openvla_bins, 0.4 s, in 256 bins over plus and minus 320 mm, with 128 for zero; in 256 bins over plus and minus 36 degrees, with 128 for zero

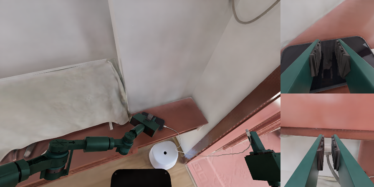R 484 181 577, -4 -86 51, 2 51 86, 12. L 79 162 877, 44 -13 89, 83 45 -34, 23. Base. Camera 832, -1 -61 -79

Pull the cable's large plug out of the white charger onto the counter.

128 128 128 128 128 128 0 128 128 128 128 128 128 68 128 128 128
